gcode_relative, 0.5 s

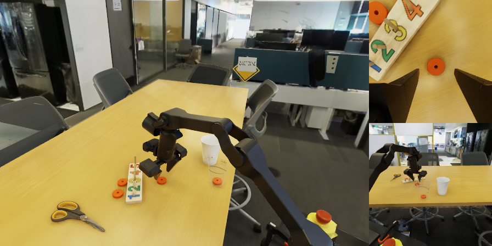R 521 7 43, 19 0 -98, 1 -100 0, 58. Camera 35 457 559, 59 -69 -42, -75 -66 3

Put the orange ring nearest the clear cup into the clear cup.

G91 G1 X0.8 Y0.6 Z-8.1
